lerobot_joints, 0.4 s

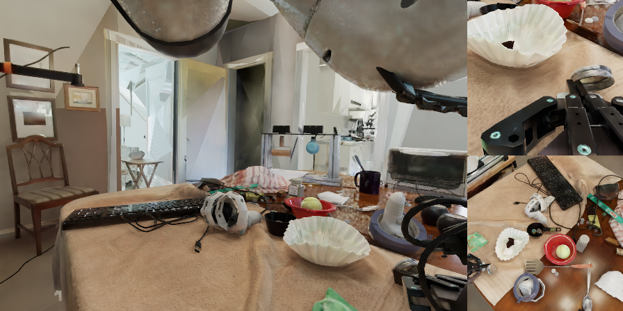R joints -37 68 -16 -70 82 88 39, 615 -312 19, 54 78 -30, 82 -57 -1, 3. Camera 168 -378 244, 68 73 -9, 73 -68 2
{"j1.pos": -37.2, "j2.pos": 68.5, "j3.pos": -16.3, "j4.pos": -70.0, "j5.pos": 82.1, "j6.pos": 87.5, "j7.pos": 38.8, "grip.pos": 3}

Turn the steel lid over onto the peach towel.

{"j1.pos": -37.1, "j2.pos": 68.5, "j3.pos": -16.1, "j4.pos": -70.1, "j5.pos": 82.2, "j6.pos": 88.4, "j7.pos": 38.9, "grip.pos": 19}
